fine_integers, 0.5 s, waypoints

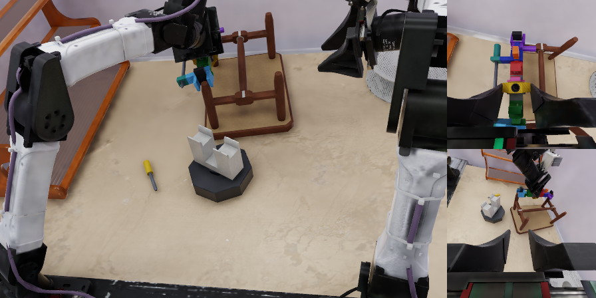R 383 -221 252, 20 96 -20, 96 -14 25, 42. L 548 54 162, 83 8 -55, 15 -99 8, 60. Camera -250 -196 701, 65 21 -73, 14 -98 -16
38291,-22105,25198,-13872,-14666,-14034,4197,54812,5357,16208,-27502,-2623,-14919,6032

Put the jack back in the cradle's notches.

38294,-22092,25191,-13871,-14665,-14034,4206,54734,5246,17967,-27550,-2484,-14894,4473
